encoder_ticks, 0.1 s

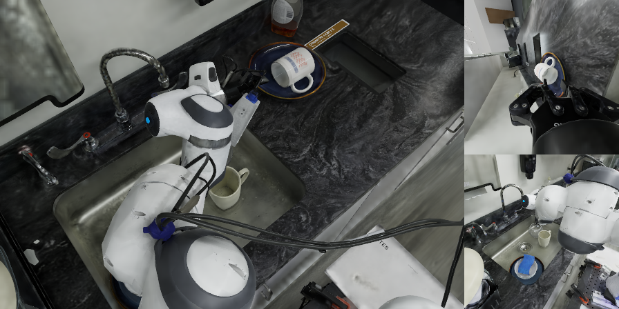R joints 49 66 -69 -109 -14 148 17, 640 -281 104, 6 -91 -41, 9 41 -91, 40. Camera 173 177 855, 40 -31 -86, -62 -79 0
2607,2803,1264,811,1886,3733,2242,40

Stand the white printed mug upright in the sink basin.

2560,2959,1224,864,1837,3795,2257,40
